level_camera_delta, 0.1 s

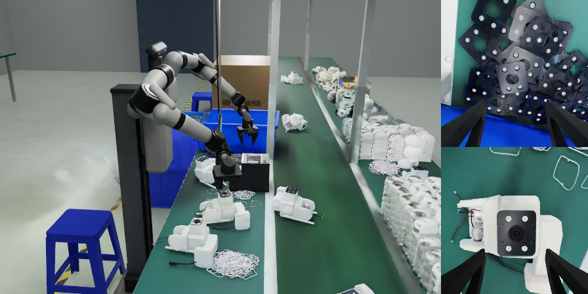R 20 722 1516, -8 95 31, 98 1 22, 58. L 144 758 2128, 1 100 -3, -98 1 -17, 56. Camera 870, 0 34 94, 100 0 0

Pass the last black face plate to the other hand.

R500500500500500500501 L503517500501494502499
